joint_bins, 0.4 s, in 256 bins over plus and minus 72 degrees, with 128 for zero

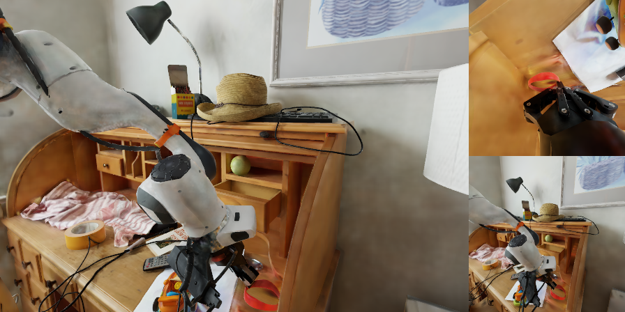R joints -9 45 -24 -100 78 160 -78, 622 -399 66, 48 -14 -87, 27 96 -1, 2. Camera 236 -662 454, 77 61 -20, 62 -78 0

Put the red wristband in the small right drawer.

128 128 128 128 128 128 128 0
